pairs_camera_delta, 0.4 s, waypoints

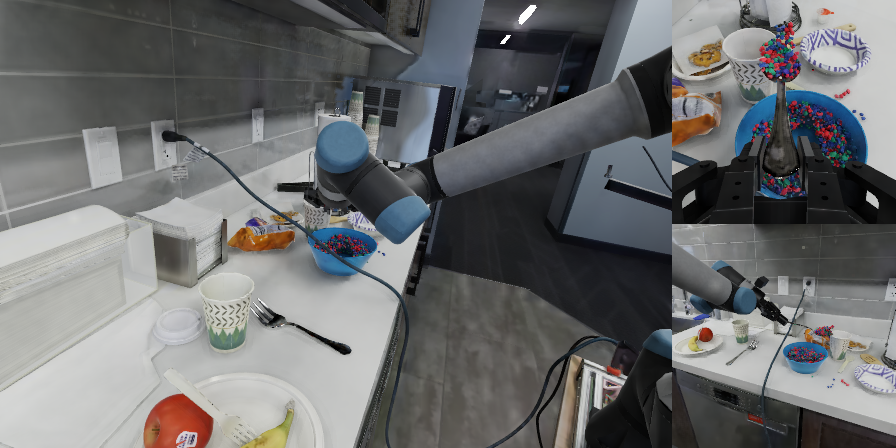R 0 -34 801, -3 27 96, 99 11 0, 22. Camera 460, 10 -92 -38

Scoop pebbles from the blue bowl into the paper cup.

position x=-15 y=-15 z=+29 rotation rx=+0.0 ry=+0.2 rz=+0.0 grip=-22
